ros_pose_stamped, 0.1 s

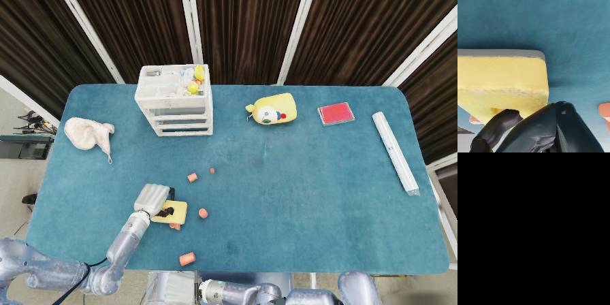R 101 130 -19, -51 10 -86, 3 99 10, 2, tips -19 101 98, -42 111 127, -38 81 81, -50 80 68, -57 81 48. L 366 183 22, -8 -56 -82, 99 -10 -3, 13, tips 12 95 109, 35 112 138, 32 78 86, 43 79 71, 57 78 60. Camera 240 -15 858, 36 1 -93, 3 -100 0
right_pose: {position: {x: 0.1008, y: 0.1304, z: -0.0187}, orientation: {x: -0.001, y: -0.964, z: -0.051, w: 0.262}}
right_gripper: {position: 0.0022}
right_thumb: {thumb_x: -0.0192, thumb_y: 0.1006, thumb_z: 0.0983}
right_index: {index_x: -0.0419, index_y: 0.1110, index_z: 0.1274}
right_middle: {middle_x: -0.0379, middle_y: 0.0807, middle_z: 0.0810}
right_ring: {ring_x: -0.0499, ring_y: 0.0804, ring_z: 0.0677}
right_little: {little_x: -0.0570, little_y: 0.0812, little_z: 0.0483}
left_pose: {position: {x: 0.3661, y: 0.1831, z: 0.0219}, orientation: {x: 0.704, y: 0.644, z: -0.229, w: 0.191}}
left_gripper: {position: 0.0134}
left_thumb: {thumb_x: 0.0123, thumb_y: 0.0954, thumb_z: 0.1092}
left_index: {index_x: 0.0348, index_y: 0.1117, index_z: 0.1379}
left_middle: {middle_x: 0.0319, middle_y: 0.0775, middle_z: 0.0861}
left_ring: {ring_x: 0.0434, ring_y: 0.0795, ring_z: 0.0710}
left_little: {little_x: 0.0574, little_y: 0.0778, little_z: 0.0600}

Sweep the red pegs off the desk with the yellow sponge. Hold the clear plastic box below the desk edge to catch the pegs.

right_pose: {position: {x: 0.1007, y: 0.1303, z: -0.0186}, orientation: {x: -0.002, y: -0.963, z: -0.052, w: 0.263}}
right_gripper: {position: 0.0000}
right_thumb: {thumb_x: -0.0193, thumb_y: 0.1005, thumb_z: 0.0985}
left_pose: {position: {x: 0.3492, y: 0.1798, z: 0.0219}, orientation: {x: 0.737, y: 0.607, z: -0.240, w: 0.179}}
left_gripper: {position: 0.0000}
left_thumb: {thumb_x: 0.0123, thumb_y: 0.0954, thumb_z: 0.1093}
